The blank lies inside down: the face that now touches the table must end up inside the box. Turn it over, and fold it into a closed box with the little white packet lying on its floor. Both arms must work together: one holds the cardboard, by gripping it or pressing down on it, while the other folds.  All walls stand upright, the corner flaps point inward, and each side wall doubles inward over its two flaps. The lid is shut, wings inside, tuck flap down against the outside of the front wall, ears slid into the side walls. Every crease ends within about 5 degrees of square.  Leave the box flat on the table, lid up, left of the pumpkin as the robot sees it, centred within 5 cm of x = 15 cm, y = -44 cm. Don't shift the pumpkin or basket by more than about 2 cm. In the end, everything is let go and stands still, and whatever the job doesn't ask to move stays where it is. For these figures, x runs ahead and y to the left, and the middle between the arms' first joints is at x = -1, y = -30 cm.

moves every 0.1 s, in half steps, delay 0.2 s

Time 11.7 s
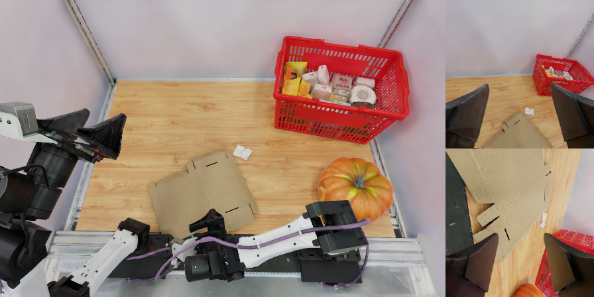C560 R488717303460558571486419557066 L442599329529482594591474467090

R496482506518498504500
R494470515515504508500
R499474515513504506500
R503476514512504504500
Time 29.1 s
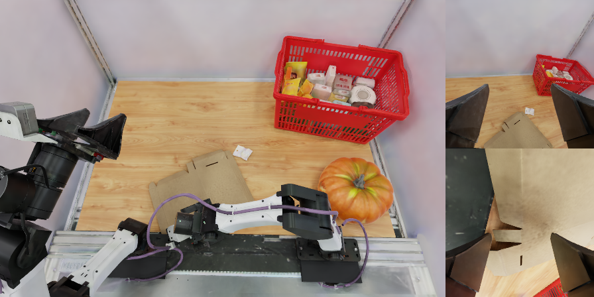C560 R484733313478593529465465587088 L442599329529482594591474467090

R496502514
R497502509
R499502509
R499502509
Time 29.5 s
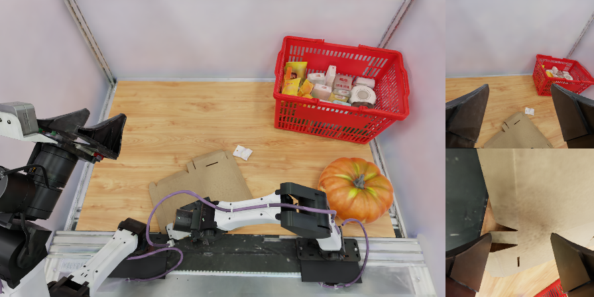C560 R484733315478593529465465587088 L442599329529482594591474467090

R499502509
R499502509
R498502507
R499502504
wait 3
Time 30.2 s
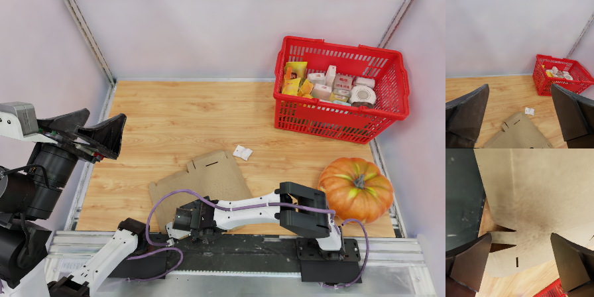C560 R483733315478593529465465587088 L442599329529482594591474467090

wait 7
R499502504
R499502509
R497500509
R498498511
R499492509
R498488507
R499482504
R499476503
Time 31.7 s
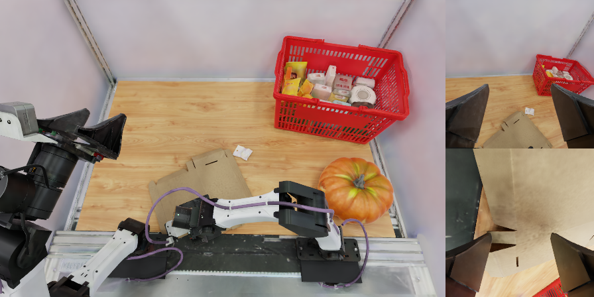C560 R483733317479593529465465587088 L442599329529482594591474467090

R499470503
R498464501
R497464499
R497468497
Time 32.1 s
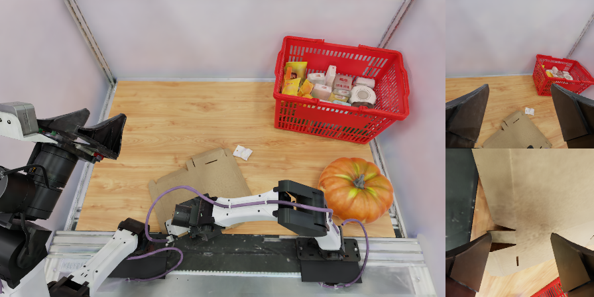C560 R483732318480594529465465587088 L442599329529482594591474467090

R497472497
R497472497
R497472497
R496472495
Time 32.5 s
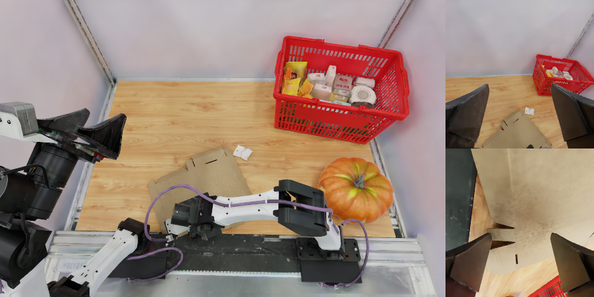C560 R483732318480594529465466587088 L442599329529482594591474467090

R494472496
R494476496
R495478497
R497482499
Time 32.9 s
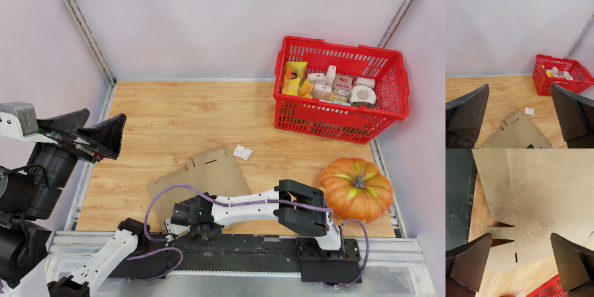C560 R483731318481594529465466587088 L442599329529482594591474467090

R496484501
R498490501
hold
hold
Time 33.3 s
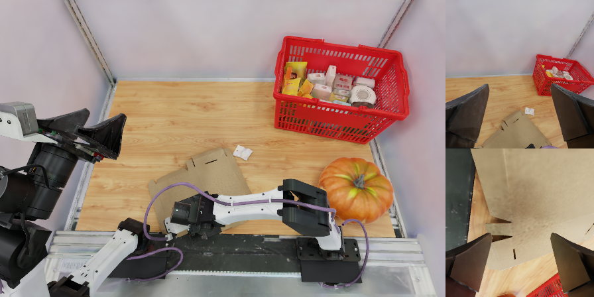C560 R483728318479593529466465587088 L442599329529482594591474467090

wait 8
R502502489512500504492
R508500478524500509492
R511498469534500514486
R510494461538500519491
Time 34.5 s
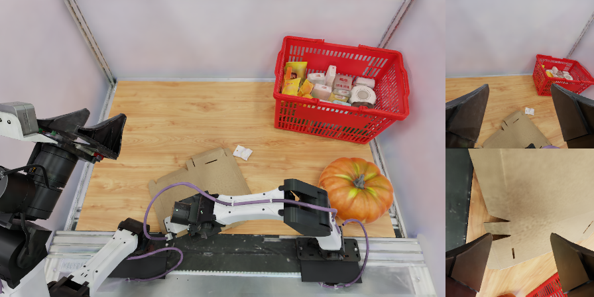C560 R483728318478592533465461585081 L442599329529482594591474467090

R503494472540504525488
R499498484542506526493
R499504492542508526489
R499506492542508526493
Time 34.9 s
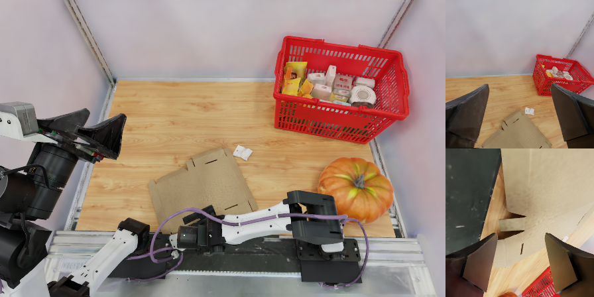C560 R486729311472583547464445575068 L442599329529482594591474467090

R499508496530508521495
R497512503520508516500
R496518508510508511500
R501526510506508506500
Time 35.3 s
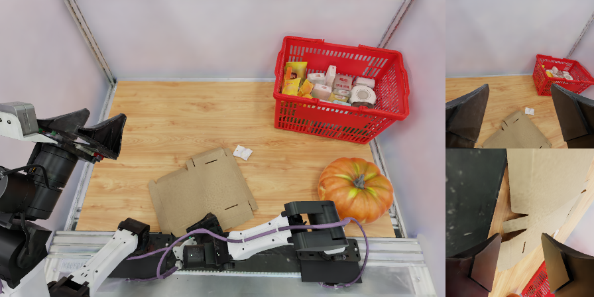C560 R486729309465572559470431566061 L442599329529482594591474467090

R506530506505506503500
R510530505504506499500
R512530504503506497500
R512526504503506497500
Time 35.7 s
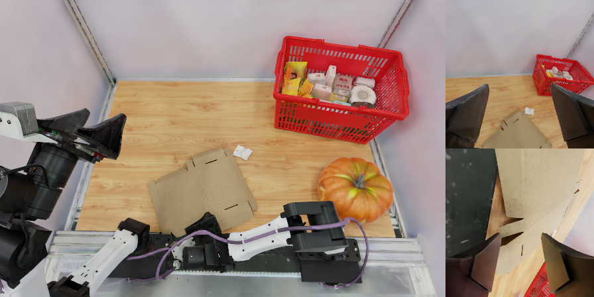C560 R484729310463570561473429565061 L442599329529482594591474467090

R510526509
R507524515
R505520520
R501516523
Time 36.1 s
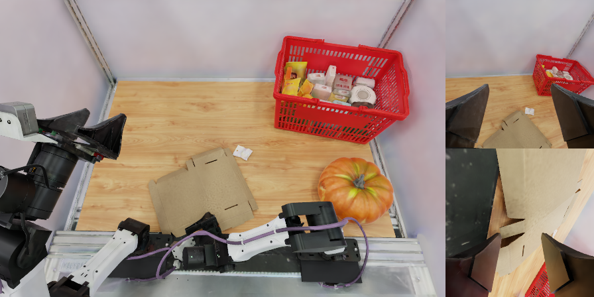C560 R484730310464570562473429565061 L442599329529482594591474467090

R503514520
R501514521
R502514518
R501516515
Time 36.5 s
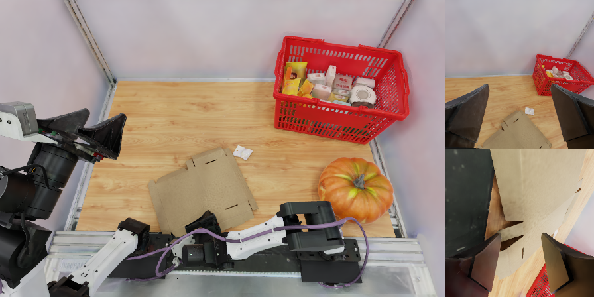C560 R484730312464569562475428565061 L442599329529482594591474467090

R502516512
R503516508
R504516505
R504514505
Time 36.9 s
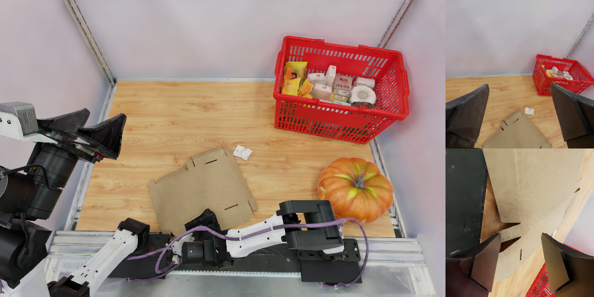C560 R484730313464569563475428565061 L442599329529482594591474467090

R504514505
R504512505
R505512503
R505512503
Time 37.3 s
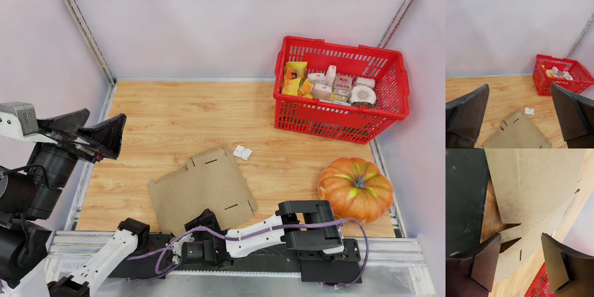C560 R483730313464569563474428564061 L442599329529482594591474467090

R507510502
R506510500
R506510500
R506510500
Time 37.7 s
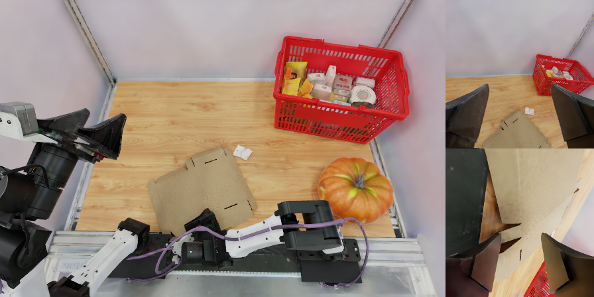C560 R483730314464568564474427563060 L442599329529482594591474467090

R506510500
R506510500
R506510500
R503508503
R502504506
R498504513
R496504520
R494506525
R492506526
R489506525
R487504523495496497500
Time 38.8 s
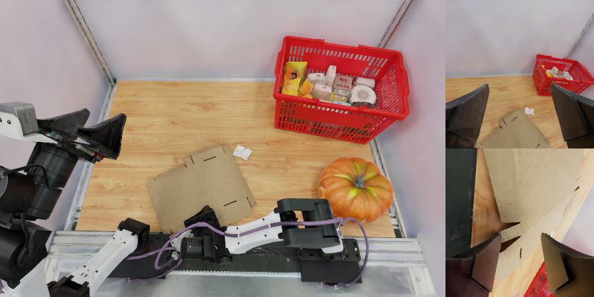C560 R483730317464568564475427564060 L442599329529482594591474467090

R488504515495496497500
R492504507495496497500
R500484487495496497500
R506464473
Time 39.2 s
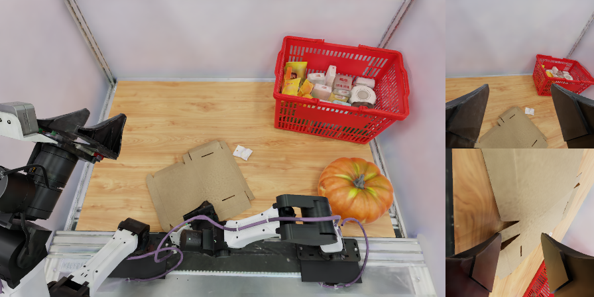C560 R482730321465568564475427563060 L442599329529482594591474467090

R519458462497492503500
R530450452501488508500
R535444446504486518500
R524432441505482526500
